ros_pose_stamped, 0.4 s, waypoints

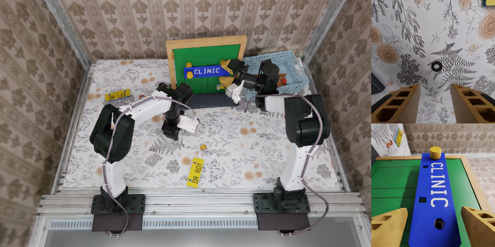R 469 -106 218, 43 90 1, -1 0 100, 73. L 287 95 71, 1 -1 -100, -96 27 -1, 41. Camera -181 22 950, 49 3 -87, 0 -100 -3
right_pose: {position: {x: 0.4686, y: -0.1056, z: 0.2180}, orientation: {x: 0.156, y: 0.687, z: 0.691, w: 0.159}}
right_gripper: {position: 0.0727}
left_pose: {position: {x: 0.2866, y: 0.0948, z: 0.0708}, orientation: {x: 0.604, y: -0.797, z: 0.006, w: 0.001}}
left_gripper: {position: 0.0413}

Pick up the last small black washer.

right_gripper: {position: 0.0730}
left_pose: {position: {x: 0.2845, y: 0.0974, z: 0.0121}, orientation: {x: 0.608, y: -0.794, z: 0.002, w: -0.003}}
left_gripper: {position: 0.0421}
